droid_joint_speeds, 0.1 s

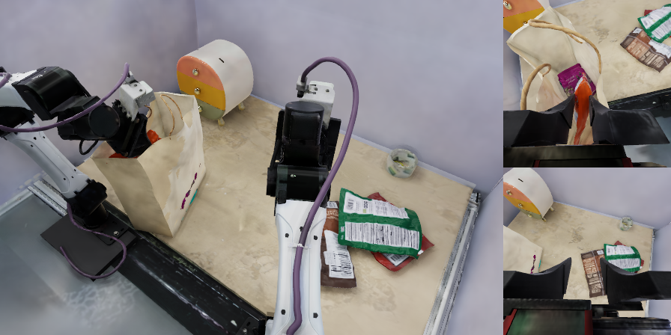R joints 29 57 69 -32 9 4, 294 -165 343, 88 32 -35, 34 -94 0, 61. L joints -82 57 74 -83 -52 -55, 141 165 289, 81 -13 -57, -21 -97 -8, 26. Camera -184 -364 819, 56 39 -73, 58 -82 0

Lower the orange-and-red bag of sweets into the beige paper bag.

[0.00, 0.00, 0.00, 0.00, 0.00, 0.00, 0.32, 0.01, 0.01, 0.01, 0.00, 0.01, 0.01, 1.00]
